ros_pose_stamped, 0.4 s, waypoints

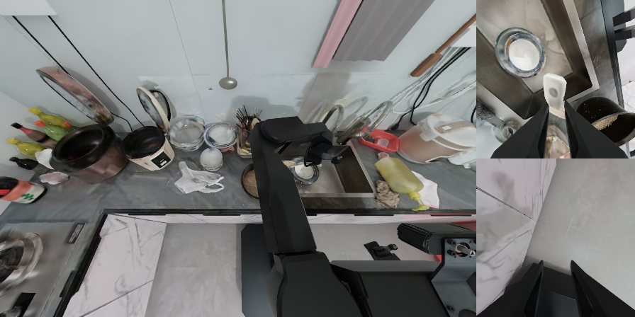R 133 -552 -321, 12 -34 -93, -94 -34 0, 43. L 536 -37 144, -10 2 -99, -87 48 10, 24. Base. Camera 216 315 756, 50 1 -87, 0 -100 -1
right_pose: {position: {x: 0.1331, y: -0.5515, z: -0.3206}, orientation: {x: 0.804, y: -0.565, z: 0.153, w: 0.107}}
right_gripper: {position: 0.0435}
left_pose: {position: {x: 0.5358, y: -0.0366, z: 0.1435}, orientation: {x: 0.509, y: -0.859, z: -0.034, w: 0.038}}
left_gripper: {position: 0.0241}
base: {forward: 0.0000, left: 0.0000, turn_left: 0.000}

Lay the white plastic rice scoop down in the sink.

right_pose: {position: {x: 0.1331, y: -0.5514, z: -0.3207}, orientation: {x: 0.804, y: -0.565, z: 0.152, w: 0.107}}
right_gripper: {position: 0.0436}
left_pose: {position: {x: 0.5052, y: -0.0483, z: -0.0025}, orientation: {x: 0.478, y: -0.873, z: -0.046, w: 0.080}}
left_gripper: {position: 0.0132}
